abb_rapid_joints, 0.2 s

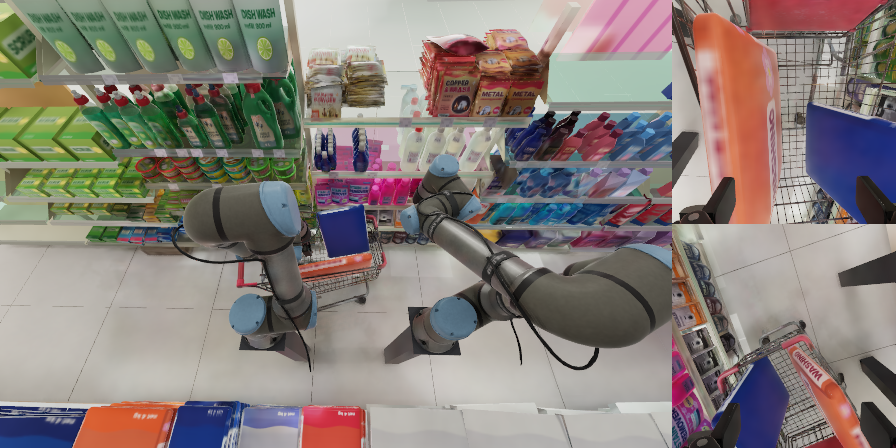R joints -64 -77 -130 -57 92 -227, 390 -252 -153, 4 5 -100, -95 30 -2, 88. L joints -82 -105 -150 -9 80 268, 368 174 -344, 15 -14 -98, 98 17 13, 87. Camera -178 13 740, 51 4 -86, 2 -100 -3
T_ROB_R: MoveAbsJ [-64.0,-77.1,-130.5,-57.3,92.2,-226.7], vmax, fine, tool0;
T_ROB_R: g_MoveTo 87.6;
T_ROB_L: MoveAbsJ [-82.3,-104.7,-149.5,-8.8,79.5,268.1], vmax, fine, tool0;
T_ROB_L: g_MoveTo 86.9;

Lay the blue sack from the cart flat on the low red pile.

T_ROB_R: MoveAbsJ [-70.7,-75.0,-124.7,-66.7,91.6,-226.5], vmax, fine, tool0;
T_ROB_L: g_MoveTo 87.5;
